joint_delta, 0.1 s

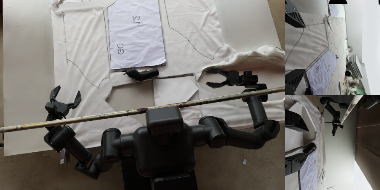R joints 37 -61 -22 -92 -68 -20 90, 323 -334 166, 17 99 -2, 99 -17 0, 61. L joints 16 19 62 -134 18 49 -68, 370 452 198, 89 -36 -29, -38 -93 -3, 108. Camera -26 96 1471, 22 -3 -97, -14 -99 0

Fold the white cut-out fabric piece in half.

R537485479501490486488501
